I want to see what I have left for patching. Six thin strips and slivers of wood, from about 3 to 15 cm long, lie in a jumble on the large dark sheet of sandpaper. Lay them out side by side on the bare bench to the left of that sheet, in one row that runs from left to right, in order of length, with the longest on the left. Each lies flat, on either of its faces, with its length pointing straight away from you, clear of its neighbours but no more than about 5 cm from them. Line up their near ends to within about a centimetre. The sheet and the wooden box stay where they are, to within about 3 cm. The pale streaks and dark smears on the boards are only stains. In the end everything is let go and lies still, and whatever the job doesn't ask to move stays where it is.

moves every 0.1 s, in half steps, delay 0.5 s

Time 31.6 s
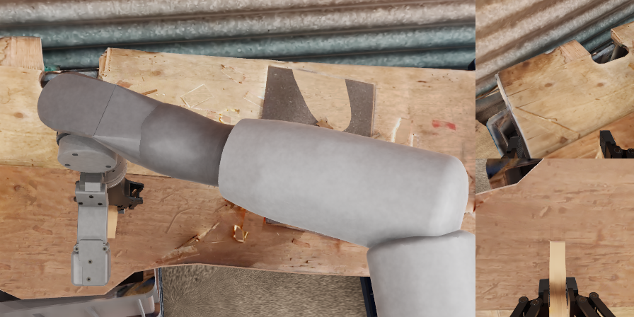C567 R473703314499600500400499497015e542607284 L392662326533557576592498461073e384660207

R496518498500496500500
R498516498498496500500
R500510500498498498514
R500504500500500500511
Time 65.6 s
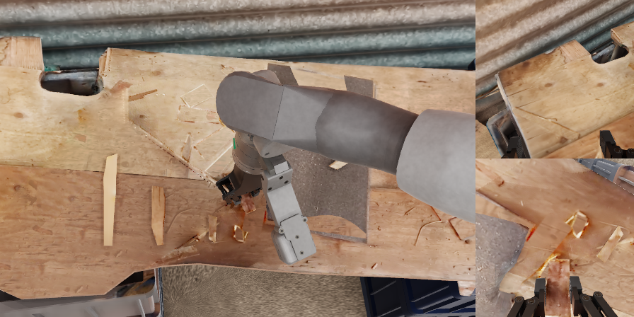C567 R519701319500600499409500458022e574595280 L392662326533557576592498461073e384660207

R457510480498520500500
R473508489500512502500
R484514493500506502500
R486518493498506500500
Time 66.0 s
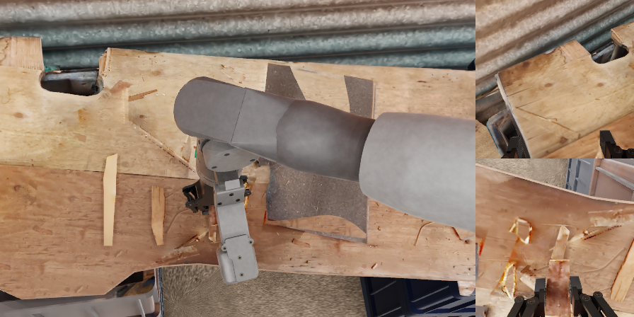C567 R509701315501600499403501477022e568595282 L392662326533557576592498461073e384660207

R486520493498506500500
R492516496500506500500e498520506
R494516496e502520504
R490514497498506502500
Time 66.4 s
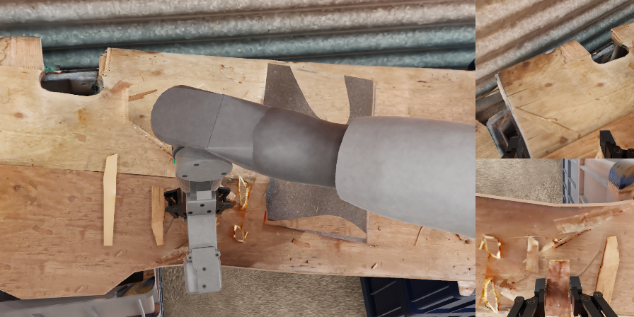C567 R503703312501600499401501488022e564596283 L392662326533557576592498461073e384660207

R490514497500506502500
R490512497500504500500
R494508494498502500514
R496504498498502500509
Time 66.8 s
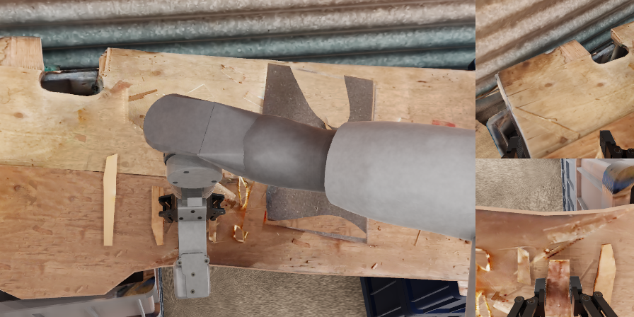C567 R501706311501600499400501492022e562599284 L392662326533557576592498461073e384660207

R498500500500502500505
hold
hold
hold
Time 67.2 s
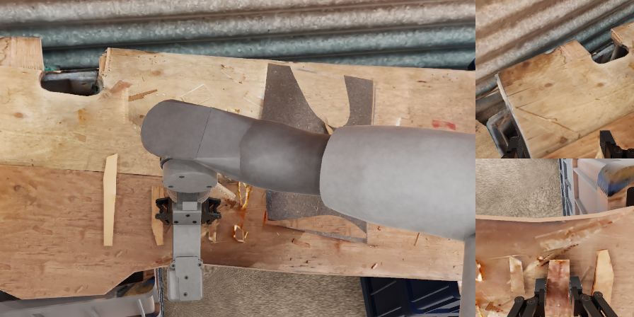C567 R500709311500600498400500495023e562601284 L392662326533557576592498461073e384660207

hold
hold
hold
hold
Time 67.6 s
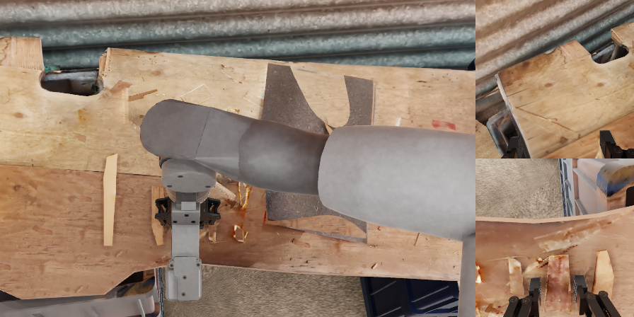C567 R500709311501600498400501496031e562601284 L392662326533557576592498461073e384660207

R504482502500502500500
R510464505500506500500
R531462518502516500500
R548472529502524500500
R560484533500526500495
R564492532500526500495
R566498534500528498500
R566500534500528498500
R564500534502528500500
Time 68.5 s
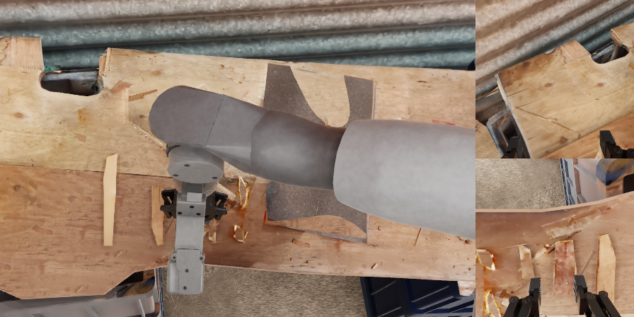C567 R504703312500600498400501503031e565598283 L392662326533557576592498461073e384660207

R566500532502528500500
R564500532500528498500
R566500532500528498500
R564500534500528500500
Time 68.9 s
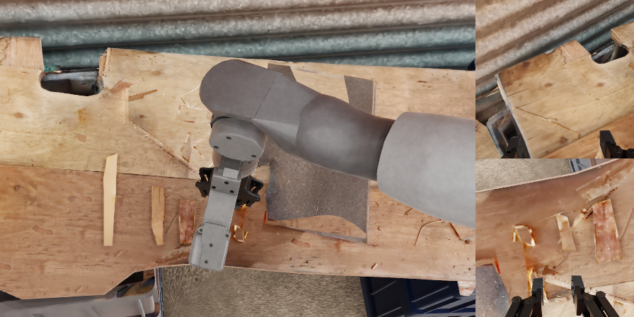C567 R515702318500600498402501522026e573597281 L392662326533557576592498461073e384660207

R566502532500528500500
R566502532500528498500
R566502530500528498500
R566502532500528500500
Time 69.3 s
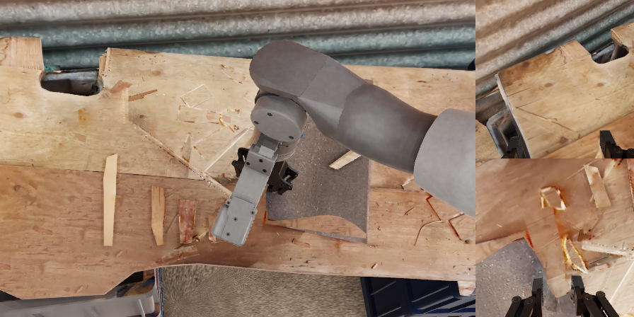C567 R527701325501600498408501540026e580597280 L392662326533557576592498461073e384660207

R566502532500528500500
R568504532500528498500
R566506530500528498500
R543506518500518498500e514516497
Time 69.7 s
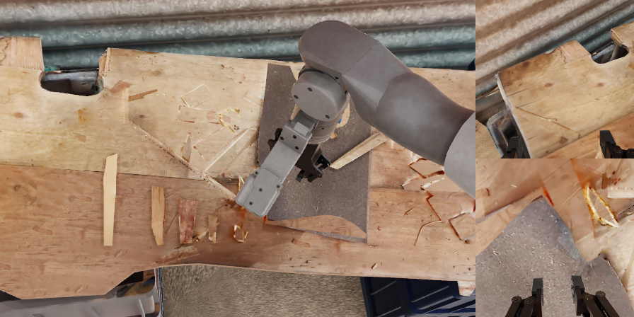C567 R540701331501600498418502557026e584599278 L392662326533557576592498461073e384660207

R537506516500516500500
R535508518500516500500
R543508520500518500500
R525506509500510500500
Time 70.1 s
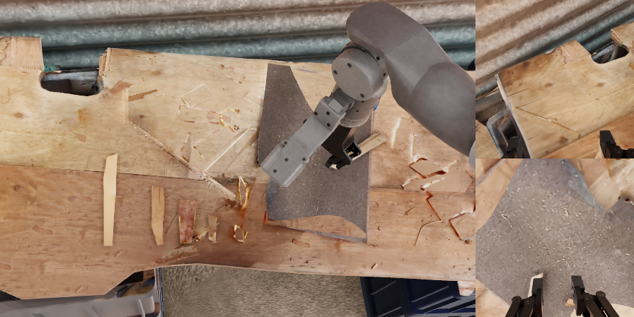C567 R552701337501600498430502571026e587600277 L392662326533557576592498461073e384660207

R522508507500508498500
R520510507500508498500
R521512509500510500500
R516510507500508500500
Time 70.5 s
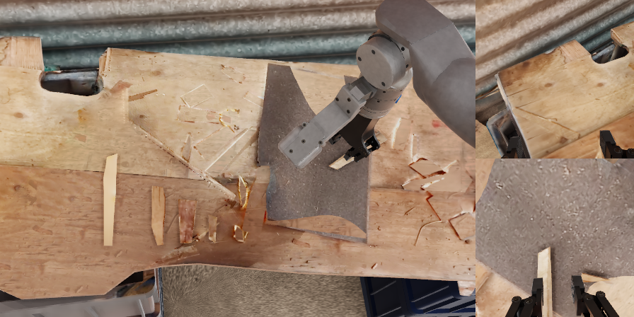C567 R559702341501600498439502579026e589603277 L392662326533557576592498461073e384660207

R516508507500506500500
R514508505500506500500
R514508505500506500500
R512508505500506500500
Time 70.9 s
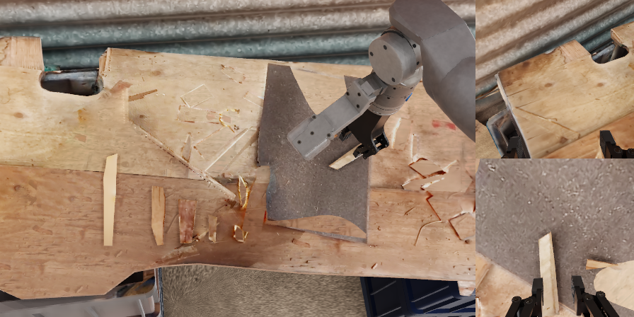C567 R563703343501600498444502583026e589605277 L392662326533557576592498461073e384660207

R508504504
R504502502
hold
hold
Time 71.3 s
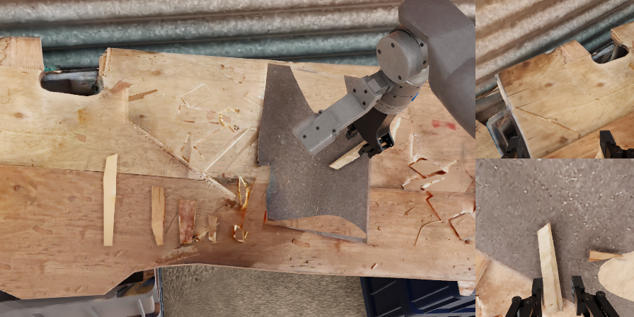C567 R566705344501600498447502585026e589606277 L392662326533557576592498461073e384660207

hold
hold
R500504496500498500500
R498508492
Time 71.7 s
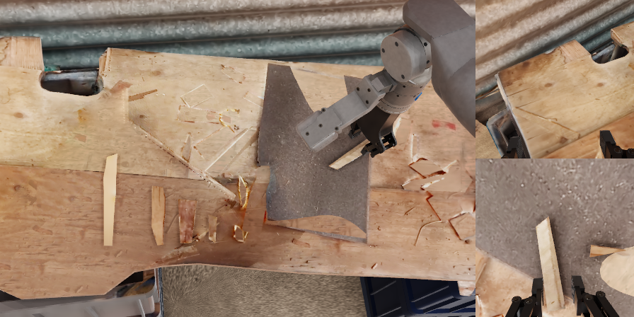C567 R567705345501600498449502586026e589607277 L392662326533557576592498461073e384660207

R497510488500496500500
R499508488500494498500
R502508494
R502510498
R504512500
R504512500
R502510502
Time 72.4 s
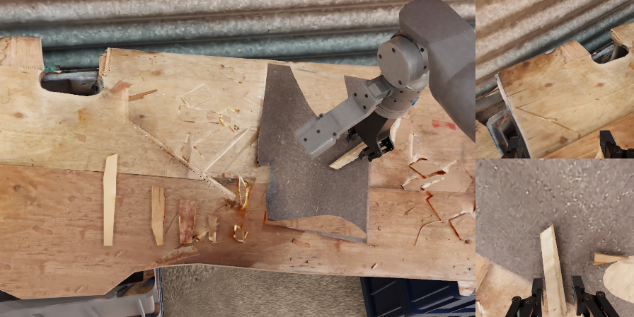C567 R566707343501600498447502585026e590607277 L392662326533557576592498461073e384660207

R502510500
R502512500
R502512500
R500500500
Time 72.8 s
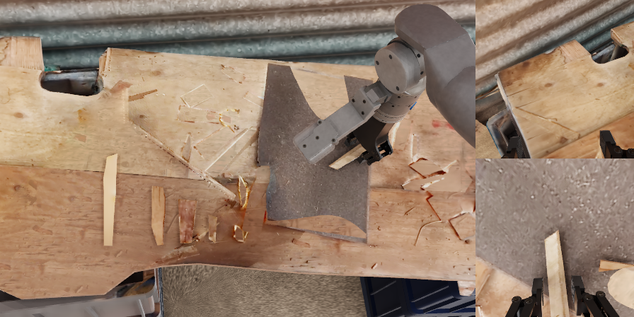C567 R566709343501600498446502584026e590607277 L392662326533557576592498461073e384660207

R500500500
hold
hold
R500506500500500500495
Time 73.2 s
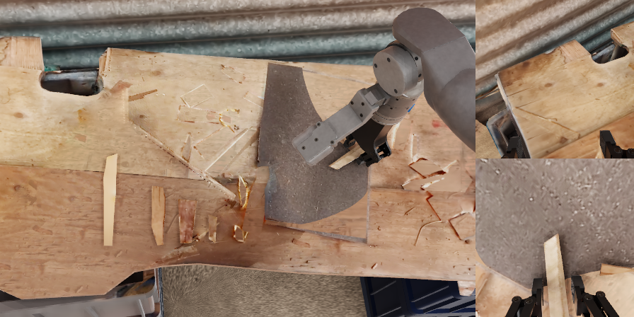C567 R566710343501600498446502584026e590608277 L392662326533557576592498461073e384660207

R500510500500500500495
R502510498500500500494
R502508498500500500494
R502506498500500500494
R502506496500500500494
R502506496
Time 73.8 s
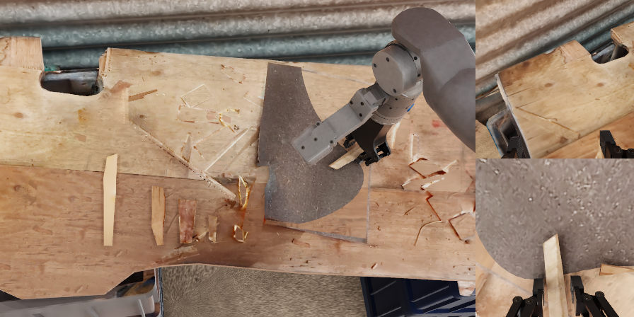C567 R566710343501600498446502584025e589608277 L392662326533557576592498461073e384660207

R502506496
R502506496
R502506496
R502498496
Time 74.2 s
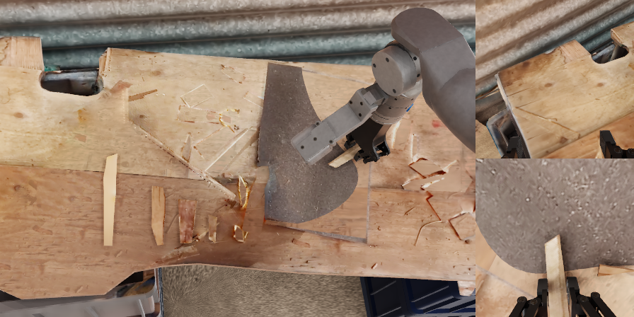C567 R566710343501600498446502584017e589608277 L392662326533557576592498461073e384660207

R502490496
R504472496498500500495
R504456500500500500495
R500468504500500500495
R498488502500500500507
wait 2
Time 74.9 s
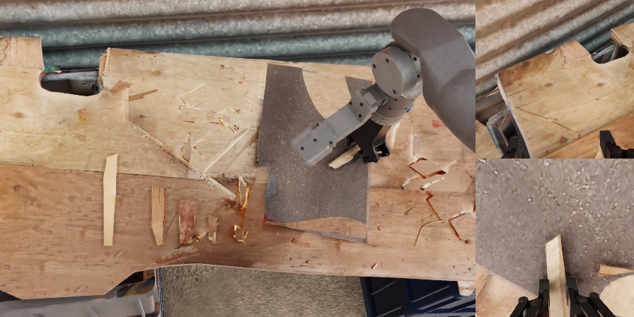C567 R566709342501600498446502584015e590608277 L392662326533557576592498461073e384660207

hold
R482494495500492500500
R463488488500482500500
R445486485502478502500
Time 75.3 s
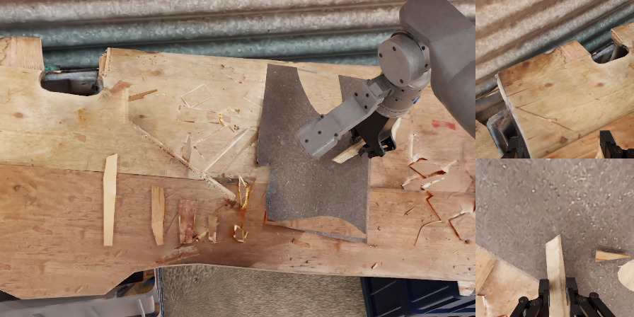C567 R566705343501600497446503584015e590605276 L392662326533557576592498461073e384660207

R437486483502478502500
R433490482500478500500
R433492482500476500500
R433494480500476502500
R433496480502478502500
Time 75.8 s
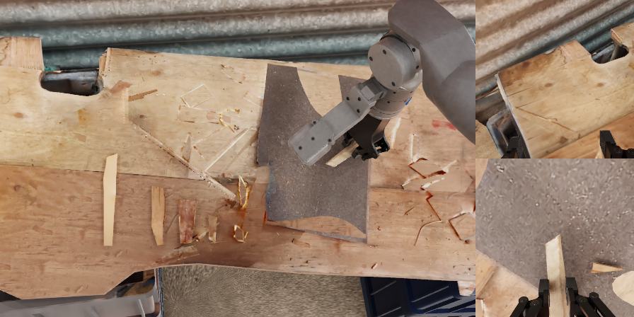C567 R563704341502600497442503581015e590604276 L392662326533557576592498461073e384660207

R433496480502478500500
R433498480500478500500
R433498482500478502500
R433498482500478502500
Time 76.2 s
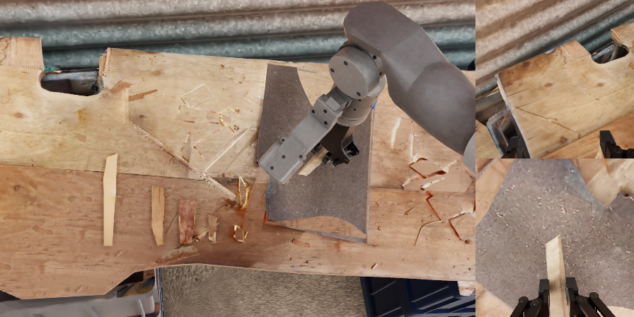C567 R549702337501600498428502570015e586602278 L392662326533557576592498461073e384660207

R435500478500478500500
R433500478500476500500
R433500478500476500500
R433500480500478502500
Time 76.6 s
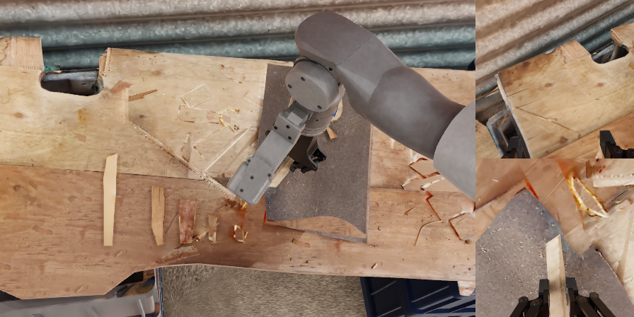C567 R536702333501600498419502558015e581600280 L392662326533557576592498461073e384660207

R433500480500478502500
R433500480500478500500e450488507
R433500480500478500500e448488507
R437498481502478500500
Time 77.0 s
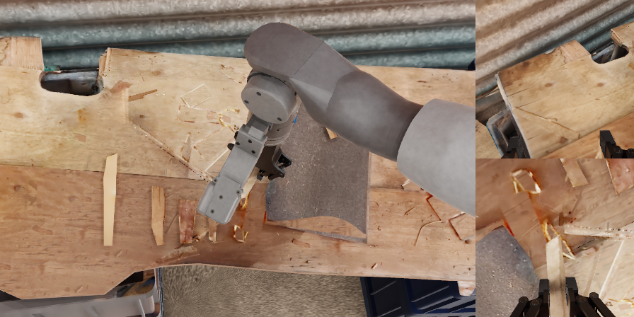C567 R524702329501600498411502546015e576600282 L392662326533557576592498461073e384660207

R437498483502478502500
R433498482500478502500
R433502482500478500500
R435502482502480500500
